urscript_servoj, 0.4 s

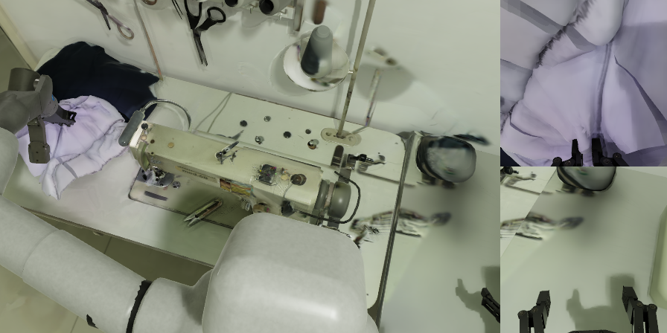R joints -53 23 58 -118 24 23 58, 262 -442 179, 78 28 -56, 35 -94 2, 72. L joints 72 102 -46 -60 86 -54 8, 400 658 113, 21 14 -97, -25 96 9, 10. Camera -35 22 1131, 40 12 -91, 28 -96 0
servoj([-0.9250, 0.4017, 1.0047, -2.0527, 0.4124, 0.4003, 1.0086]) # right
rq_move(0) # right
servoj([1.2510, 1.7855, -0.7950, -1.0462, 1.5044, -0.9484, 0.1330]) # left
rq_move(221) # left

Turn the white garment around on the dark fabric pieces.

servoj([1.2506, 1.7892, -0.7952, -1.0427, 1.5046, -0.9492, 0.1354]) # left
rq_move(142) # left
